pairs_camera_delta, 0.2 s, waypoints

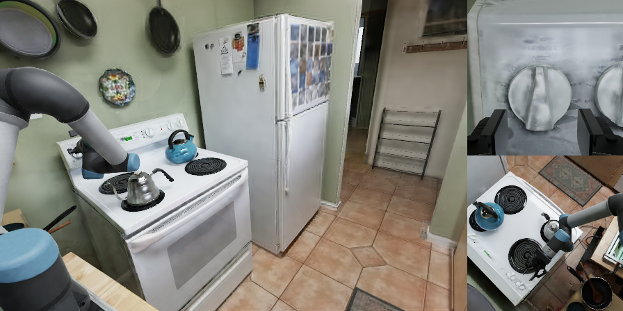R -746 -27 1123, -68 13 72, 66 -33 68, 40. Camera 550, -7 -93 -37

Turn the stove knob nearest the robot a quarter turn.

position x=-6 y=+2 z=+6 rotation rx=+0.0 ry=+0.0 rz=+0.0 grip=+1
